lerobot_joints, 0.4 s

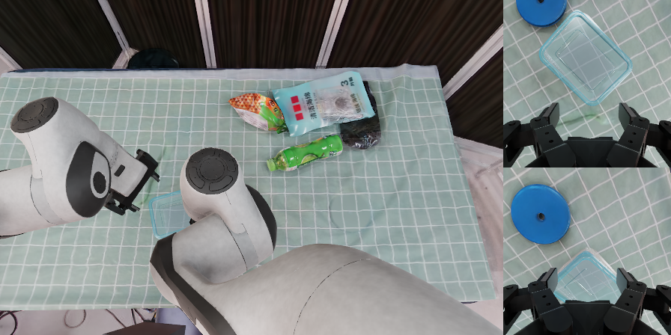R joints 18 2 26 -145 9 154 105, 344 96 132, 3 15 -99, -91 40 4, 70. L joints -5 -10 7 -156 -15 143 85, 385 242 137, -3 -18 -98, -91 42 -5, 71. Camera 192 -10 842, 37 1 -93, 8 -100 2
{"right_j1.pos": 18.3, "right_j2.pos": 2.3, "right_j3.pos": 25.9, "right_j4.pos": -145.4, "right_j5.pos": 9.3, "right_j6.pos": 154.4, "right_j7.pos": 104.8, "right_grip.pos": 83, "left_j1.pos": -4.7, "left_j2.pos": -10.4, "left_j3.pos": 7.2, "left_j4.pos": -156.3, "left_j5.pos": -14.8, "left_j6.pos": 142.8, "left_j7.pos": 84.5, "left_grip.pos": 83}

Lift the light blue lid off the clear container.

{"right_j1.pos": 18.4, "right_j2.pos": 1.2, "right_j3.pos": 25.9, "right_j4.pos": -147.4, "right_j5.pos": 7.0, "right_j6.pos": 156.7, "right_j7.pos": 107.0, "right_grip.pos": 83, "left_j1.pos": -3.7, "left_j2.pos": -7.9, "left_j3.pos": 6.8, "left_j4.pos": -154.1, "left_j5.pos": -11.3, "left_j6.pos": 141.5, "left_j7.pos": 81.7, "left_grip.pos": 83}
